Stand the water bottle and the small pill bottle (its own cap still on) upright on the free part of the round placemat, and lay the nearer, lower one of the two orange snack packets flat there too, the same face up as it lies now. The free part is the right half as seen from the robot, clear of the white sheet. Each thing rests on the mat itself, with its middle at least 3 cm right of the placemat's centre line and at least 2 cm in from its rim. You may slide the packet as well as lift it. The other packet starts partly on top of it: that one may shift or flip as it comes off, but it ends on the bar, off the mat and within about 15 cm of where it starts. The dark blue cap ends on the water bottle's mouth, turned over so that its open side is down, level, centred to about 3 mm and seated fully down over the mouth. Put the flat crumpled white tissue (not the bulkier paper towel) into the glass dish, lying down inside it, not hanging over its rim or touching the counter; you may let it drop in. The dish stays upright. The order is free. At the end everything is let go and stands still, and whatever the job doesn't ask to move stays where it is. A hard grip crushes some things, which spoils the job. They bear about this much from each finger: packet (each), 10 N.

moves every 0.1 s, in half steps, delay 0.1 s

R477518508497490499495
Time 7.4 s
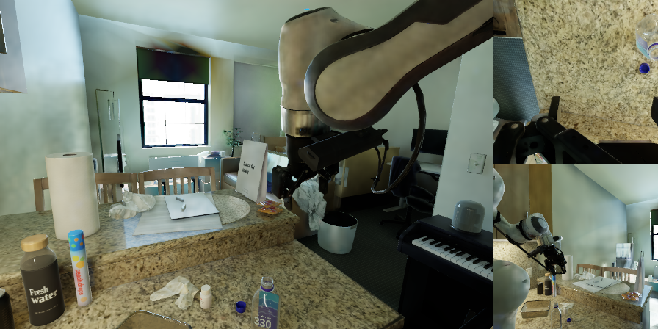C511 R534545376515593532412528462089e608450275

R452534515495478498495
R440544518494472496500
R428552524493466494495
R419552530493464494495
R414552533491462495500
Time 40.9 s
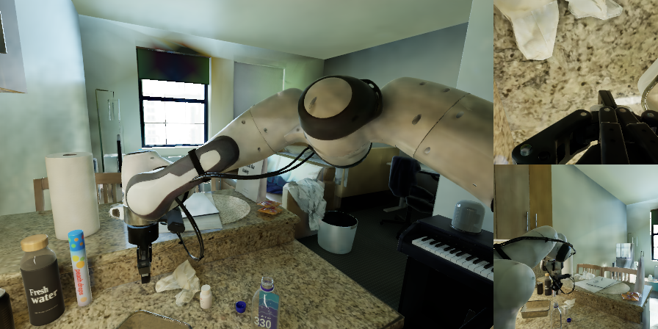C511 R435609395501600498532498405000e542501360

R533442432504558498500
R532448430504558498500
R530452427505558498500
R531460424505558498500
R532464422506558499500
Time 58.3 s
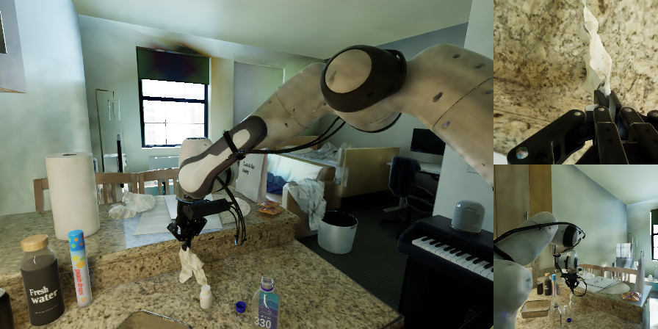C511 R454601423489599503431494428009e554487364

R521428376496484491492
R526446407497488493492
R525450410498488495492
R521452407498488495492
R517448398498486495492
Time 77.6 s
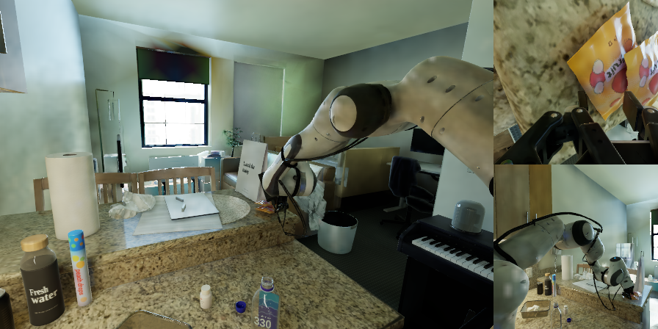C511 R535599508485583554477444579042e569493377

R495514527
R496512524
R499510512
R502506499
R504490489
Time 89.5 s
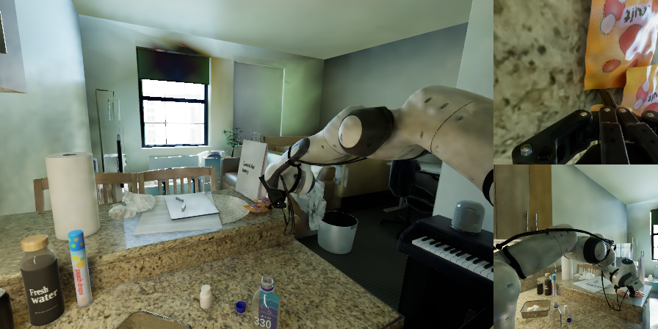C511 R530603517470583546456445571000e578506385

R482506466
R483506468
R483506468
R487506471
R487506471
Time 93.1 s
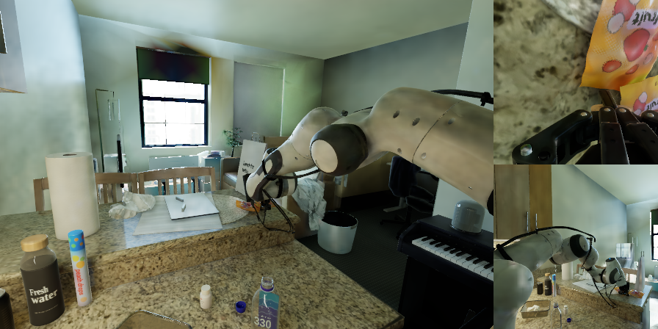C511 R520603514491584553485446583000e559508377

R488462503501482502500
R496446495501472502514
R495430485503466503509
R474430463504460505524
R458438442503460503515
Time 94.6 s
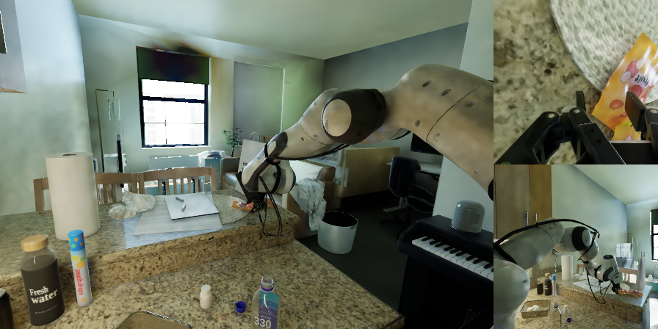C511 R507597503472583548460445573046e564497377

R496484491506492499500
R497488493506494499500
R498488495506494499500
R498486496506494499500
R497484497506494499500
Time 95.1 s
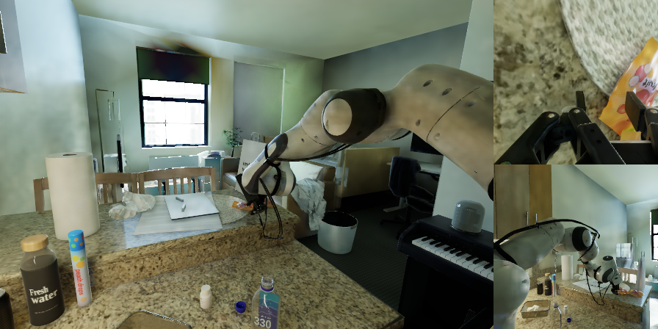C511 R507599501472583547459445573046e565497377

R495482498506494499500
R496482500506494499500
R496480500506494499500
R497484497504494500500
R500486496
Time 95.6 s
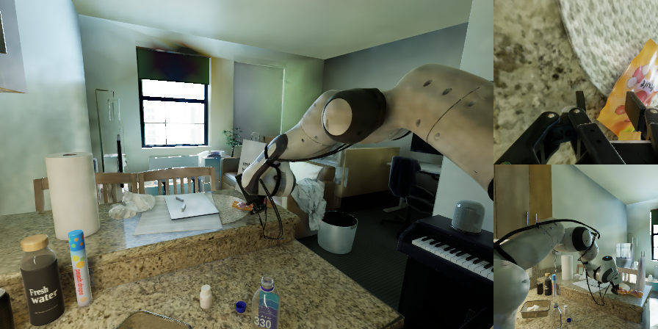C511 R506599502471583548458444571046e565496377

R503490497
R505490496
R503494497
R500498496
hold
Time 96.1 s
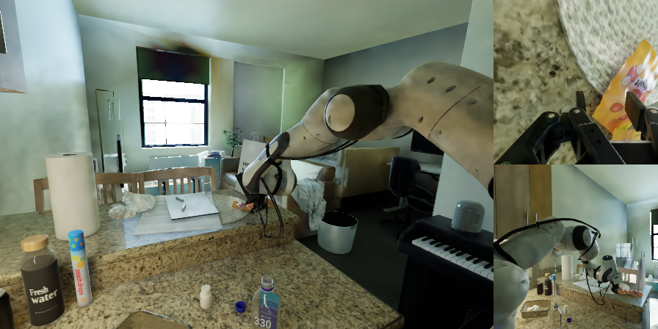C511 R506597502470582549457443570046e566495377

hold
hold
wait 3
R510498513501490502500
R520494524503478503500
R533490538504468505500
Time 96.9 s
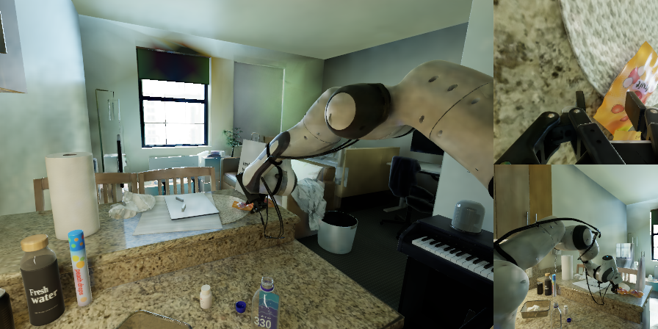C511 R506597501469582548455443569046e568495377

R543486551507462506500
R539492552508460507500
R532502551506460508500
R520514544506464508500
R512522541506468508500
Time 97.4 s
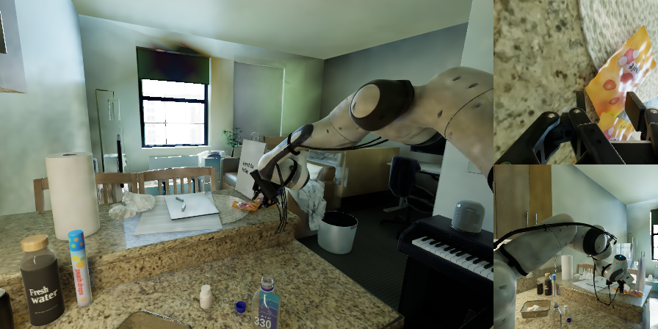C511 R514593506456580541441440554046e583496383

R503532536505476506500
R498540534502484505500
R493538532502492505500
R485534531
R484526532
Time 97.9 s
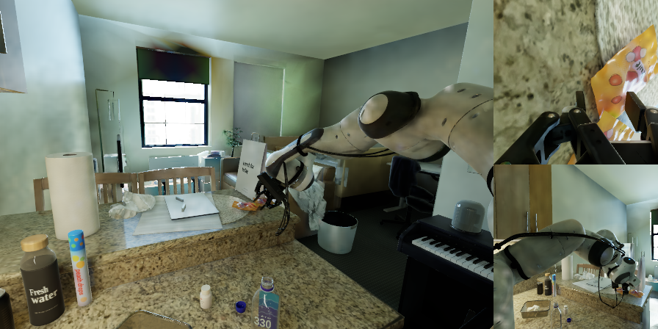C511 R515597509449578536436437544046e589503387

R484520532
R484516532
R482516532
R483516534501504502500
R483518536502506504500
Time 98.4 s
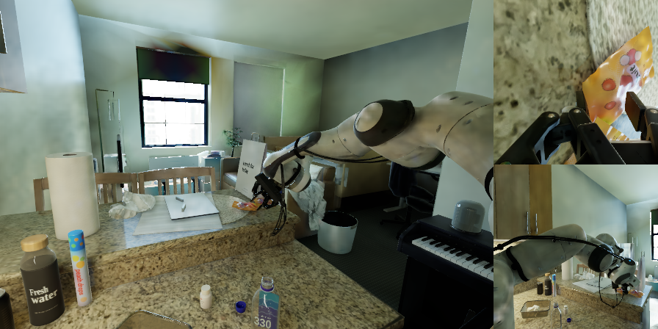C511 R512597511447577536437436543046e587508388

R483520536502508504500
R483520536502510504500
R489520529499510503500
R491518528499510503500
R491516528499510503500
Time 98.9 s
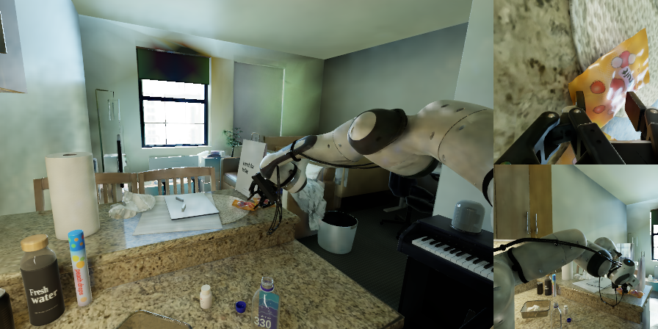C511 R508597515446575538438434542046e584513388

R493514527499510503500
R492514526499510503500
R490514526499512503500
R493516523499510503500
R497516521499510503500
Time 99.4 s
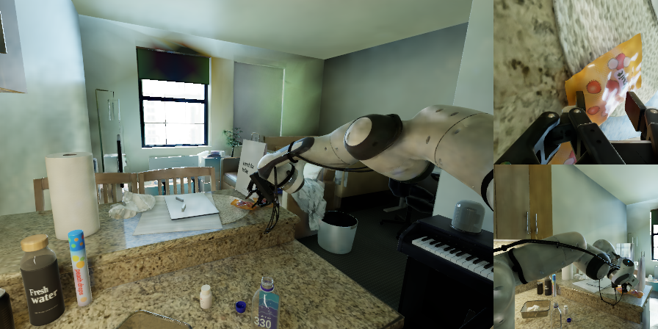C511 R506596517445573540440432543046e582515388

R499518518498508501500
R503518516498508501500
R504518514498508501500
R506518513498508501500
R506516513498506501500
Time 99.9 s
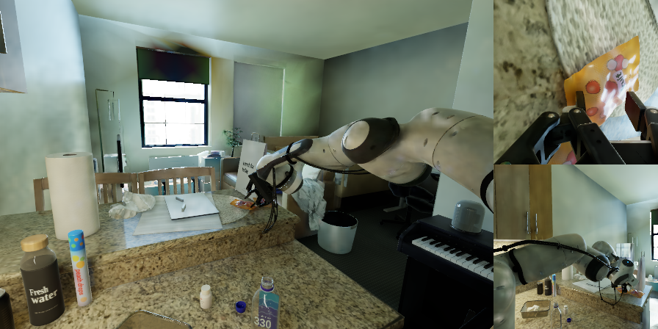C511 R505597518445573541442432543046e581517388

R505510511
R504510509
R505510506
R504510505
R506510504
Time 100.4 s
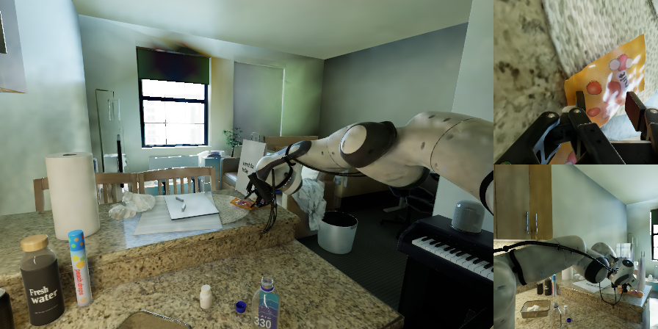C511 R505597519446573542443432545046e580519388

R506510504
R506510504
R507498501
R511488499
R519490494499494498500
R527492488498488496500
R528494485498486496500
R531496481498484496500
R528498479498482496500
R526498475498480496500
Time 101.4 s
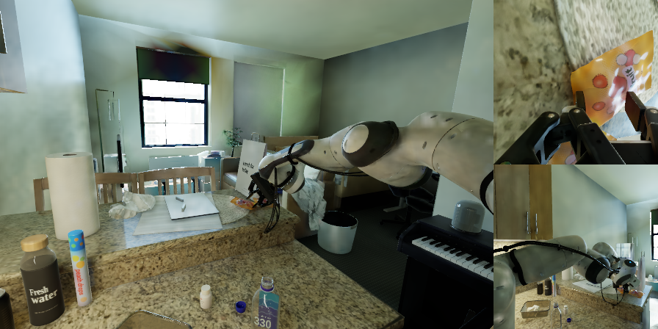C511 R508598519445574539441432544046e582519388

R520496476499482498500
R518492476501484497500
R514488478502484499500
R511486480501486497500
R509486481499488498500
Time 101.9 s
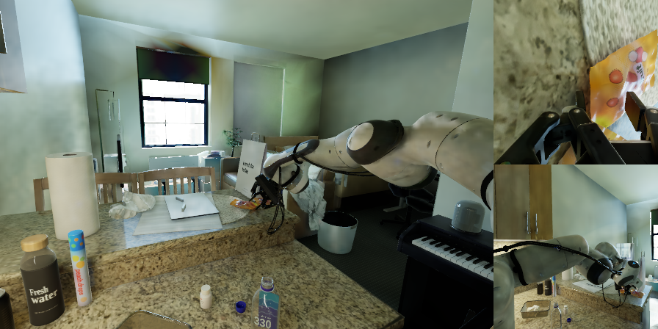C511 R511599517443574536438433540046e585519389

R507486481499490498500
R505486482502490499500
R506486484502492499500
R506486484502492499500
R504488485500494500500
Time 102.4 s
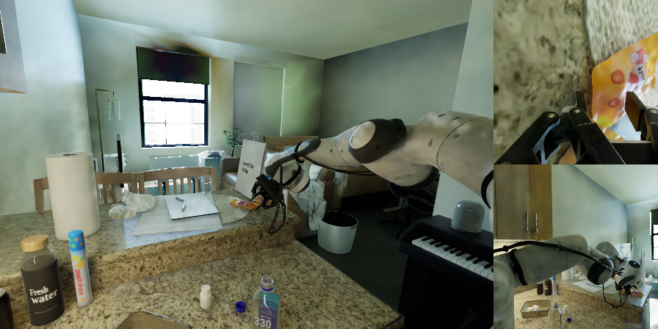C511 R511599517443574534436433539046e586518389

R500492485
R498500486
R495506489
R495508494
R497506499
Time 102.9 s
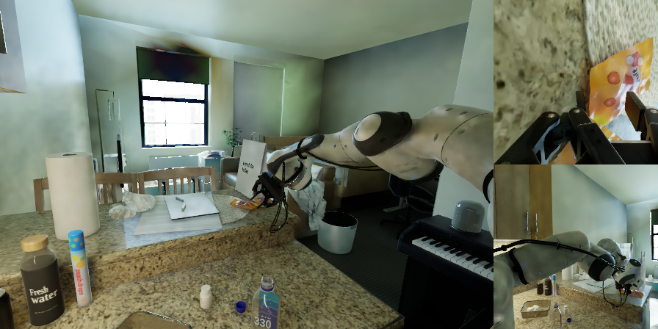C511 R512597515442575532435433537046e588514389

R500502504
R501500506
R501498508
R501498508
R501498506
R501500506
R498500505
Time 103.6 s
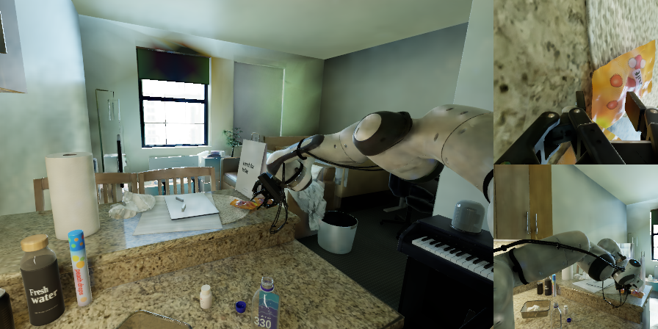C511 R512598514442575532435434537046e588514389

R500500504
R500500504
R499500503
R499502503
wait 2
R496508506
R494514507
R494516507
R491514509
R488512512
R488508512
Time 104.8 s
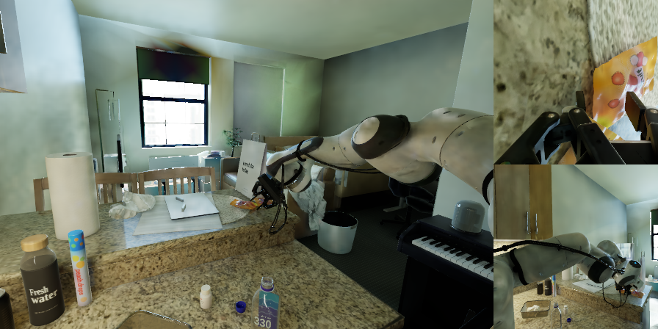C511 R511599516442574533436433537046e587517389

R488508512
R489506514
R492506510
R490506511
R491506513
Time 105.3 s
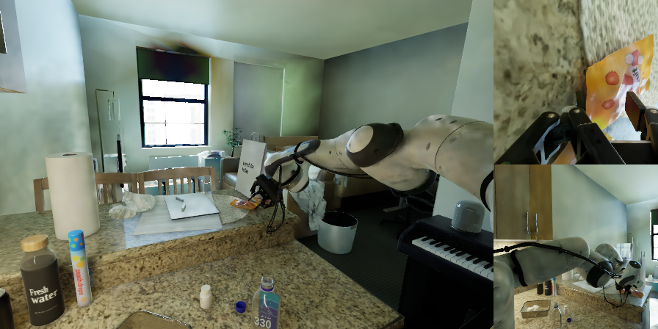C511 R509599518441574534436432537046e584521389

R491506513
R491506515499502498500
R493506514
R493508514498504501500
R494506511
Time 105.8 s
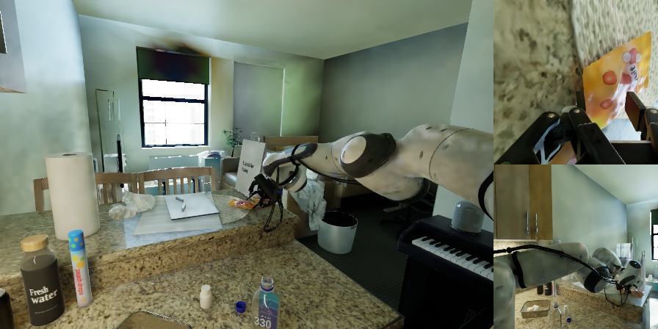C511 R507599520441573534436432536046e581527388

R497506512498506501500e472558486
R497506512500508500500e468564484
R497506512500508500500
R489502509500506500500e478548486
R486502508501504502500
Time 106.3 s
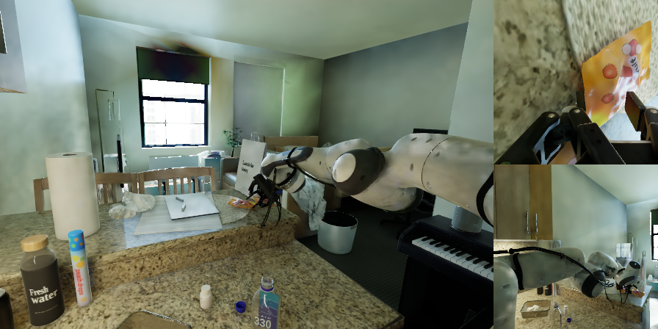C511 R507599523441572537439431538045e577534386

R494504505502508504500
R501504506499508503500
R502502505498506501500
R503502503
R503502503
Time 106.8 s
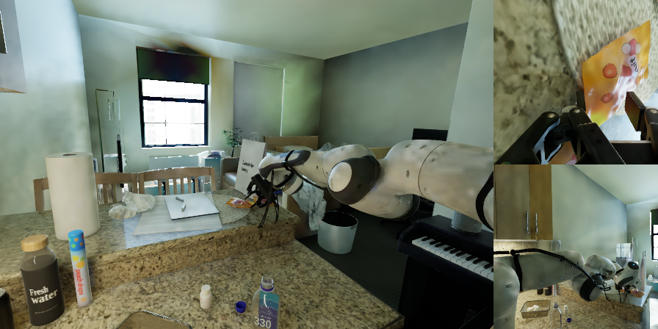C511 R505599523441571539440430538045e575538385

R503502501
hold
hold
hold
hold
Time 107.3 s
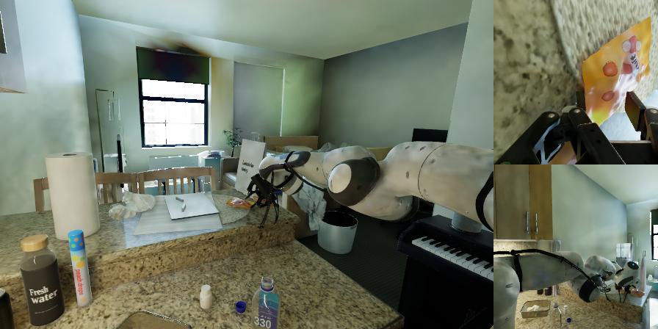C511 R506599524442571539441430539045e574539384

hold
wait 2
R507496490
R513492481
R520474476501512502492e547332525
R525456469501520502492e549308520
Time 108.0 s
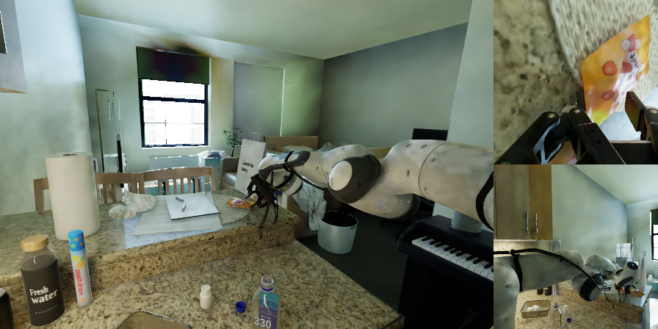C511 R506599524442570542442429540044e575536385

R536448464498528501484
R543460454493536499490
R567484474492544497484
R592498500494550496492
R604508521497552497487
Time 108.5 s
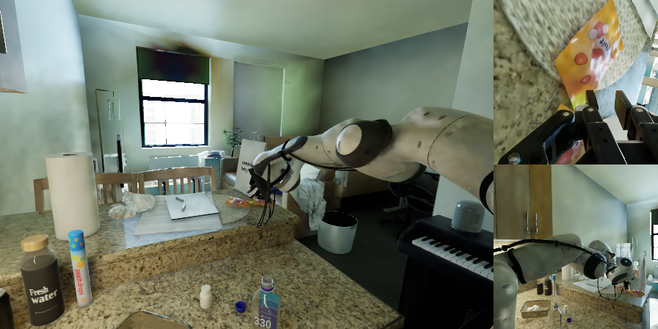C511 R508589525449566554454425548022e577517387

R602510531499552498493
R579508523499538498495
R565504523502534499494
R559502524503530501494
R558500526503528501500
